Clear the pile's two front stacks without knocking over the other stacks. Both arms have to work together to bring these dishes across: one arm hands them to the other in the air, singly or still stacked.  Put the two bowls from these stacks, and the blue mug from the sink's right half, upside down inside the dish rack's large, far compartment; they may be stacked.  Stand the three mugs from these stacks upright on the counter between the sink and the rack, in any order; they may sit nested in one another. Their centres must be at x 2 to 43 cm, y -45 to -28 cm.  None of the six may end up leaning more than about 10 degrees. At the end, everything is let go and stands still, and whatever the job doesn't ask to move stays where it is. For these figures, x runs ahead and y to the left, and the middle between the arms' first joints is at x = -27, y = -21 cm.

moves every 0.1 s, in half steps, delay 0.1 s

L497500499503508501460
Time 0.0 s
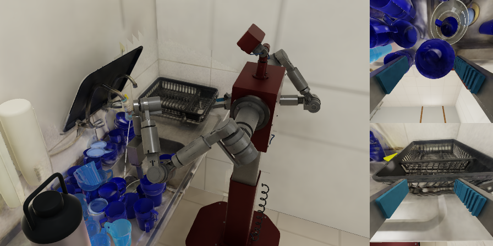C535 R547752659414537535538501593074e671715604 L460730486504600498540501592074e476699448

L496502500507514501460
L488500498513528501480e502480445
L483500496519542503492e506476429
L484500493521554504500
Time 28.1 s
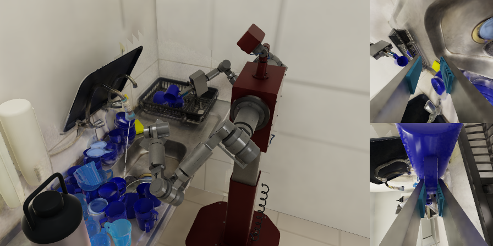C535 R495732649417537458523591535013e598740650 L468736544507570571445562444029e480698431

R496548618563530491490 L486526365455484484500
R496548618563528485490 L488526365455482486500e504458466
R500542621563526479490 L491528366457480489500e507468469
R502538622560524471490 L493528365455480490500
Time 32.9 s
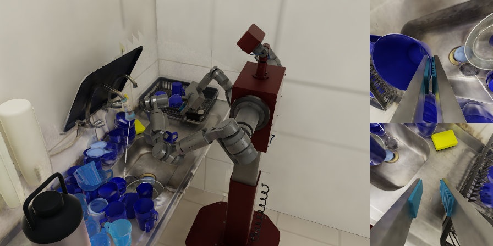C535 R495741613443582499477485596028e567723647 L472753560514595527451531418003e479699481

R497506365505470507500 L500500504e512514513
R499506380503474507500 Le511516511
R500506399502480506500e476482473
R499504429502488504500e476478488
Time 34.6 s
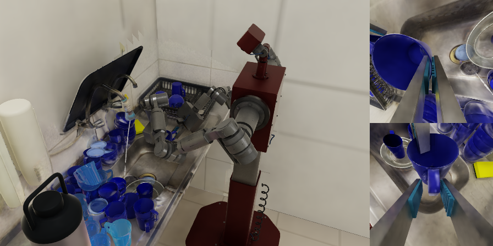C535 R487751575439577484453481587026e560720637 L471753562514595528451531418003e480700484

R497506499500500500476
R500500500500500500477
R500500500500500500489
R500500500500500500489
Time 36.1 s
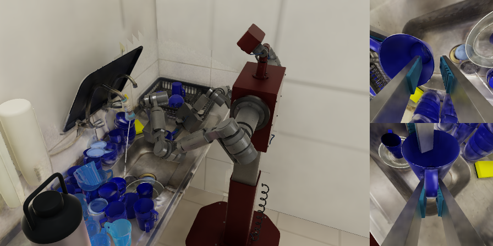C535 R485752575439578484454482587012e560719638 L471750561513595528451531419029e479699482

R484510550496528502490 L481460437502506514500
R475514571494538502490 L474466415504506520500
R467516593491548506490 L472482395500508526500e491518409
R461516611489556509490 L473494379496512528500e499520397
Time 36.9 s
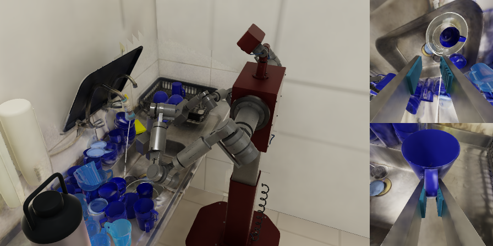C535 R472757611432571518519494598012e566724640 L462741519490597522434510425029e476700449

R480508556493526505490 L497496370472502501500
R488504533497516503490 L504496371470496495500
R495502515498508501490 L506498372473486492500e508460434
L509500373477476490500e516460427
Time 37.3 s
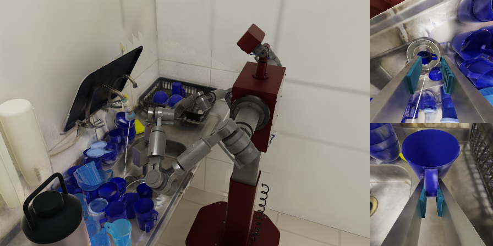C535 R469759623434570527537499593012e566724641 L462741491491600501435495424029e477694435

L509500389485472489500
L507502406492470490500
L506502435498474494500
L505502459501482497500
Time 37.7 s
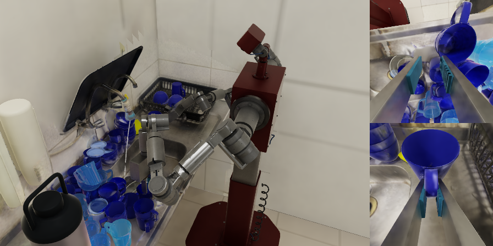C535 R469759623435570528538499593012e566724641 L463741467500600490453491412029e482687421

L503502481501492497500
L500500496
hold
hold
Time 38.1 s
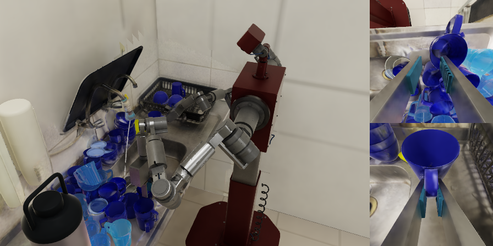C535 R469759623435570528538499593012e566724641 L463741465501600490457492410029e484686417

hold
R496510502 L501514497
R495518504502500504490 L503528497
R497524503 L507554495
R498532501499500503490 L506572493
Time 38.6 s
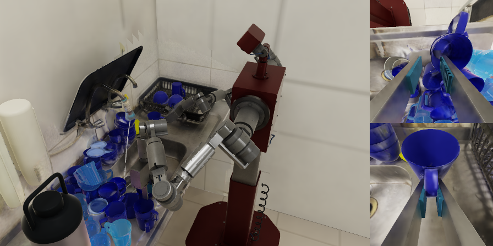C535 R467762622433569527537500593012e567725640 L464747465501600491457493410029e486689416

R498524501 L505572491
R501514502 L505566491
R500506500500500500517 L504544494498500501492
R500502500500500500517 L503524497498500501492e503496492
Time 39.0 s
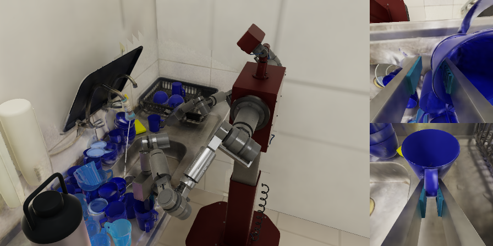C535 R467765622432569526537501593017e568727640 L465760463501600491456492410027e489693413

R500500500500500500506 L499510498500500500475e500486494
L499500498500500500477
L500500500500500500494
L500500500500500500494
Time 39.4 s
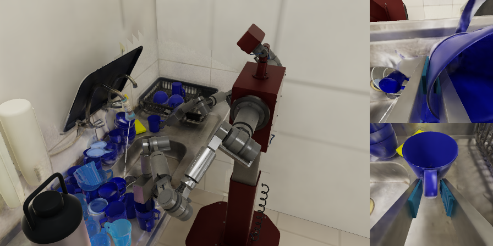C535 R467765622432569526537501593028e568727640 L465762463501600490456492410006e489692413

L500500500500500500494
hold
R502496499 L500492500
R506494498 L500482500
R509488496499500498500 L507470517500492494495
R513484495498500496500 L514462533498482490495
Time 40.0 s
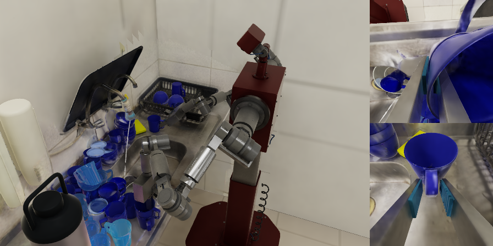C535 R468764622433569526537501593028e568726640 L466758464504599490459492409006e487692416

R520480490500498494500 L525464561498470484495
R524474486500496494500 L534464588499460477495
R529470475500488496500 L537470612504454479495
R533468469502482495500 L539478622506448483495
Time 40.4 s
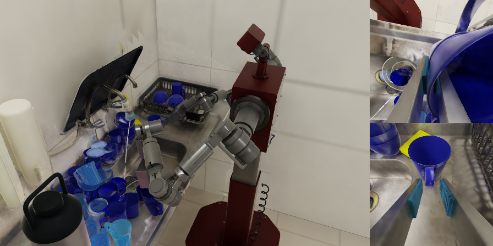C535 R474759618434572523533499594028e568726641 L472751482520598494488496401006e480695430

R536470462504478494500 L533486629510448492495
R538472456506472493500 L526488632513448501495
R538472446509464494500 L519490632514448507495
R540472438509460494500 L510494632513448512495
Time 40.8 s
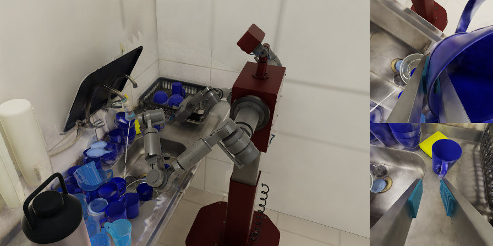C535 R482752608434574512511494599028e567725642 L478749510521597511530504405006e477700446

R538476435509460496500 L502496633512446514495
R535476432511460495500 L495498632512444514495
R530478430511460495500 L486502631507444508495
R525480429509462496500e481488480 L480504631505442502495
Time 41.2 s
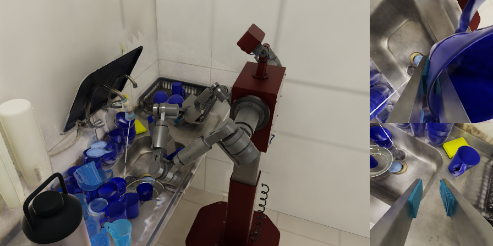C535 R489748597435576500484486598028e565723643 L477748535506597523563514423006e478703462

R519482434509468496500e479488476 L471504626503440490495e529506618
R514484440507472497500 L468502623502440480495e533492618
R510486451506478500500 L469504599501446476495
R508490460504484500500 L473502582502456473495
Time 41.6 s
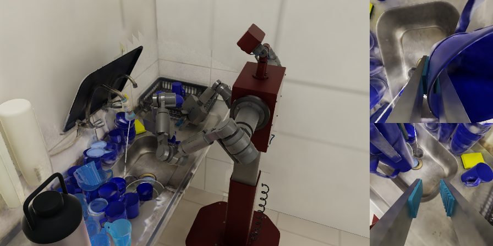C535 R492744583438578490461481590028e561720638 L471750561504597526591507460006e482703485

R505494474504490498500 L480502556502470478495
R502496484502494499500 L488498533501482487495
R501498491 L493498516500492494495
L500498504e493488499
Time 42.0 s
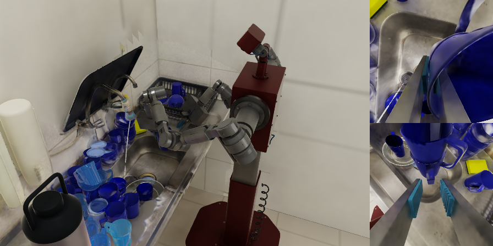C535 R493743578439578487455479587028e559719636 L466751571511596527598495480006e484696495

Le493494492
hold
hold
hold
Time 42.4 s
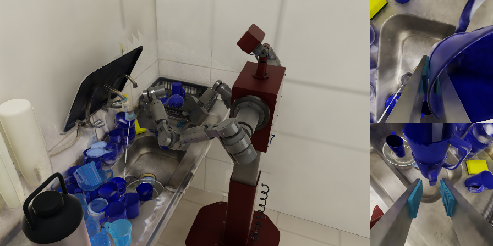C535 R493743578439578487455479587028e559719636 L466750571511596527598494479006e484695495

R492512501499496498500
R484522502499490498500
R478530498499490498500
R473538498499492498500
R480530498500496500494
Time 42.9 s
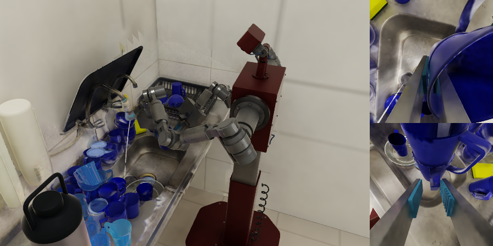C535 R489748576441579481448481583028e559719639 L466750571511596527598494479006e484695495

R487520499500500500494e493488514
R493508499500500500476e489484515
R498500501500500500477
R502500499500502500487
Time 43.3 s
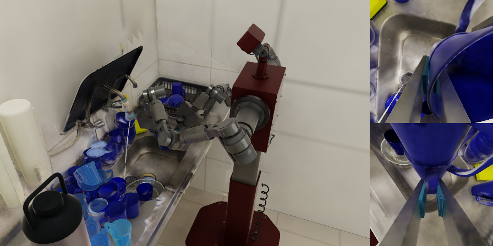C535 R487751576441579482448480583013e559718641 L466750571511596527598495479006e484695495

R500502500500502500487
R501500502499500498487
hold
hold
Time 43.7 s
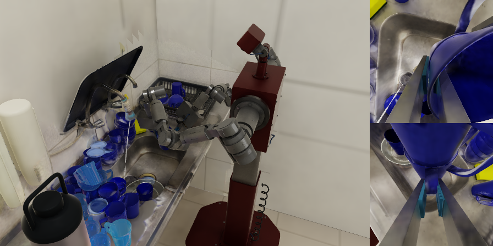C535 R487751576441579482448480583013e559717641 L467750571512596527598494479006e484695495

hold
hold
L500500500500500500525
L500500500500500500525
L498488494500500500509
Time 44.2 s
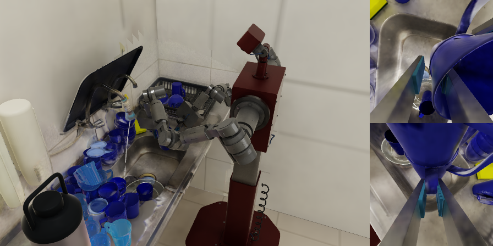C535 R487751577442579482448481583013e559717641 L466750571512596527598494480030e483694495

L496478491
L492454480
L489432472e476462479
R506498509498508496490 L486424471e477456481
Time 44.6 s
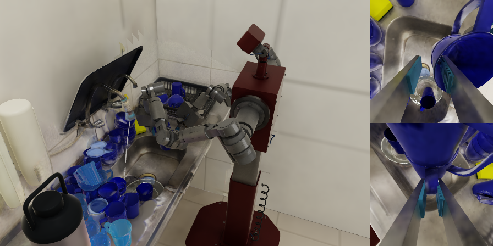C535 R487751576442579482448480583013e559717641 L465742568511595528598494480030e482692494

R512496519497514493490 L486426471
R522496538498528490490 L492448480
R532494552497542488490 L495468487
R535500564498556494490 L497484493
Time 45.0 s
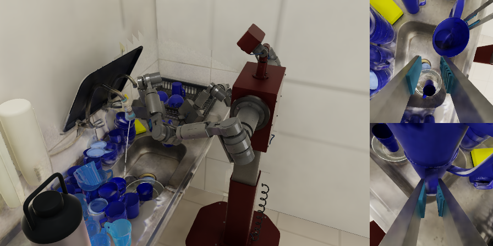C535 R491751583444583491462485591013e559718640 L463729564511595528598495480030e478684491

R534504573500566500490 L499496498
R521516578498564512490
R508526579496562523490
R500530569493550525490
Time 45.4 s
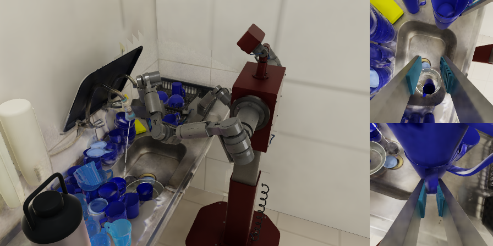C535 R496752598441579515509488599013e563723636 L462728563511595528598495480030e478684491

R491530564489540526490
R491526547490526519490 Le505510507
R491518532492514512490 Le506510509
R496508517496506506490
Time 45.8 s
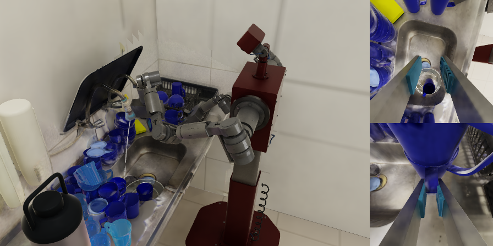C535 R495758610435571526536498593013e572730640 L462728563511595528598494481030e478684491

R500500504
hold
hold
hold
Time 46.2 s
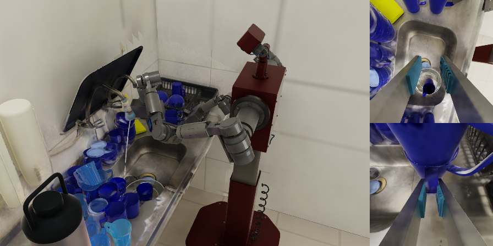C535 R495759612434571527538500593013e574730641 L462728563511595528598494481030e478684491

hold
hold
R500506500
R500512500
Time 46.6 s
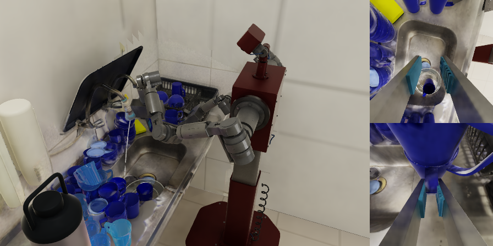C535 R494758611434570527538500593013e574730641 L462728563511595528598494481030e479684491

R500518500
R501524502
R501518502
R502512499
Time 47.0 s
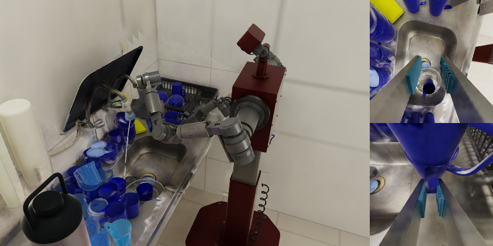C535 R494763611434570527537500593013e575731642 L462728563511595528598494481030e479684491

R500506500498500501515
R500500500498500501515
R500500500500500500506
hold
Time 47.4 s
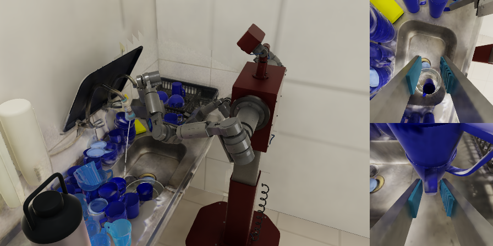C535 R494763611434570526537500593028e576732642 L462728563511595528598494481030e479684491

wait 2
R506492498
R509482496499500498500
R517466493498500494500
R524452490498500494500
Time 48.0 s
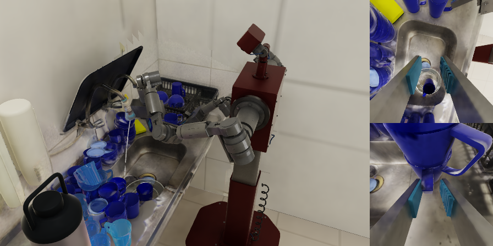C535 R496761612435571527538500593028e575731642 L462728563511595528598494481030e479684491

R528446489498500494500
R528446489497500493500
R518462491
R510476494
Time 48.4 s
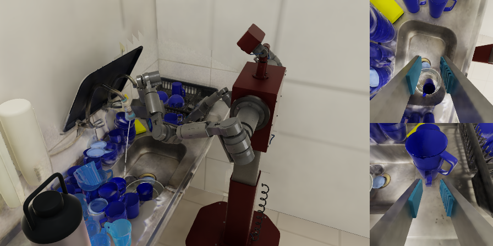C535 R502750610438575525538500592028e571729637 L462728563511595528598494481030e479684491

R505488496
hold
hold
hold
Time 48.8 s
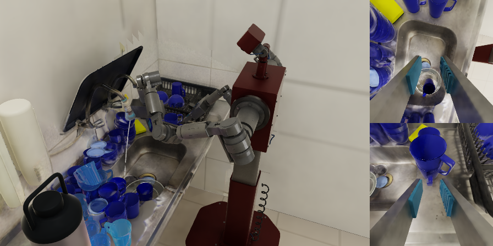C535 R503748609438575525538500593028e569729636 L462728563511595528598494481030e479684491

hold
hold
hold
hold
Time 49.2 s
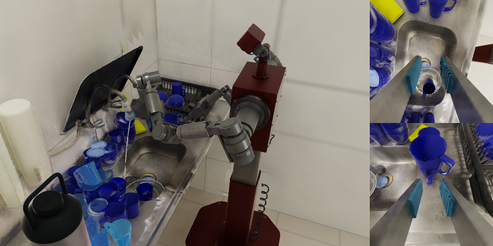C535 R503748609438575525538500593028e569729636 L462728563511595528598494481030e479684491

hold
hold
hold
hold
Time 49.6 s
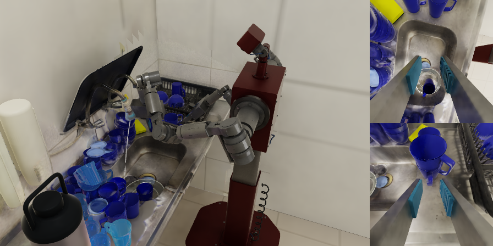C535 R503748609438575525538500593028e569729636 L462728563511595528598494481030e479684491

hold
hold
hold
hold
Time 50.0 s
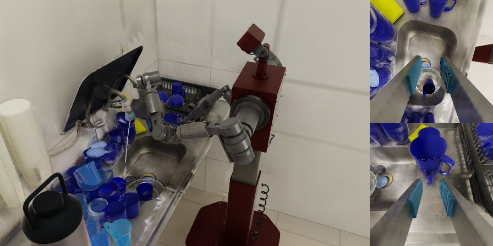C535 R503748609438575525538500593028e569728636 L462728563511595528598494481030e479684491

done
